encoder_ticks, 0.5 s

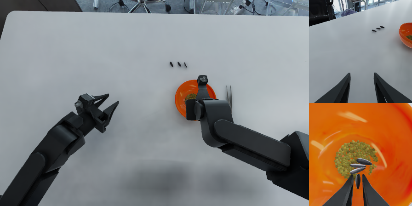R joints -49 27 80 -93 -65 -64 64, 442 -127 26, 21 -1 -98, 2 -100 1, 15. L joints 12 -36 -29 101 38 -6 -31, 453 165 100, 72 -51 -47, -58 -81 0, 39. Camera 349 22 552, 21 1 -98, 1 -100 0
1492,2351,2953,987,1309,1322,2776,15,2182,1636,1718,3196,2475,1983,1698,39

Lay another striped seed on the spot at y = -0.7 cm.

1485,2349,2953,989,1307,1323,2785,5,2182,1636,1718,3196,2475,1983,1698,40
